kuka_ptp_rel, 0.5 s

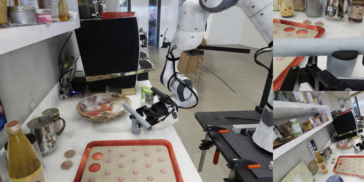R joints -29 41 -10 -133 122 104 9, 528 -187 55, 91 32 -26, 34 -94 1, 81. Camera 559 551 514, -6 -92 -38, -100 6 0

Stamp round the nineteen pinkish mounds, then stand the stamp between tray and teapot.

PTP_REL {A1 -1.12, A2 -0.47, A3 -0.73, A4 -1.33, A5 -1.89, A6 -1.15, A7 -0.49}
GRIP(80.3)
